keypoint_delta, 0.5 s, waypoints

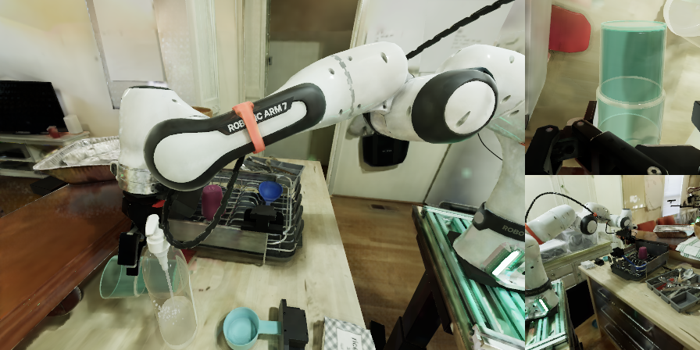R -244 363 324, -17 97 -15, 11 -13 -99, 85. Camera 458, 1 44 90, 100 -3 0

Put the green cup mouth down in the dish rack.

R506561498496498508499501499
